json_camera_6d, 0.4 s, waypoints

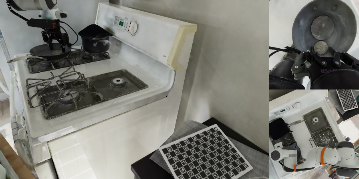R -434 -222 985, -3 84 53, -96 -18 22, 75. Camera 410, 4 -85 -53
{"arm": {"position": [-0.434, -0.222, 0.985], "rotation": [-0.279, 0.506, -0.816, -0.960, -0.177, 0.219], "gripper": 0.075}}

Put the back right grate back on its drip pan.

{"arm": {"position": [-0.408, -0.250, 0.907], "rotation": [-0.313, 0.610, -0.728, -0.949, -0.235, 0.211], "gripper": 0.076}}
